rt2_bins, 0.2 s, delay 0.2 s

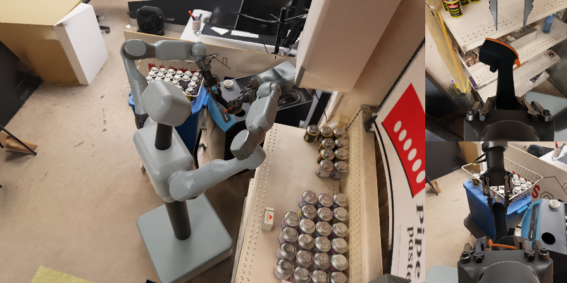R 446 124 188, -14 69 -71, 98 18 -2, 54. L 428 248 113, 15 -61 -78, -97 -23 -1, 38. Camera -179 -770 1267, 29 53 -80, 87 -49 0

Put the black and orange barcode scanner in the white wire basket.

0 130 119 138 128 128 128 101 125 161 126 128 129 170 255
